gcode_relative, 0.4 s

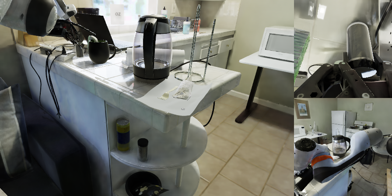R 714 556 70, 57 9 -82, -16 99 0, 43. Camera 28 -373 281, 75 50 -43, 57 -82 3

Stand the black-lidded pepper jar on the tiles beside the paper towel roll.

G91 G1 X4.0 Y-4.0 Z32.6 A0.2 B0.2 C1.2 S2.6
